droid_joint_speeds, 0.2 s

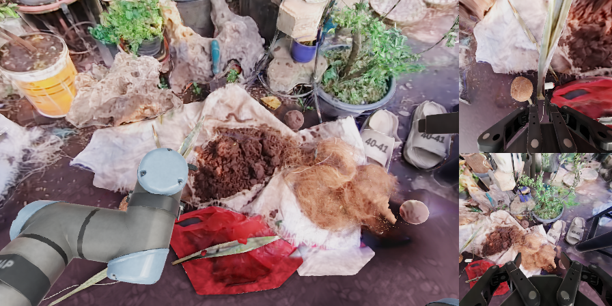R joints -72 -53 -111 -77 80 15, 376 -368 425, 50 -2 -87, -2 -100 1, 88. L joints -101 -81 -133 -56 107 1, 343 180 111, 6 29 -96, -21 -93 -29, 19. Camera 169 4 761, 45 -4 -89, -5 -100 2

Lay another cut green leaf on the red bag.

[0.00, 0.00, 0.00, 0.00, 0.00, 0.00, 0.00, -0.06, 0.22, -0.09, -0.01, -0.01, 0.43, 0.79]
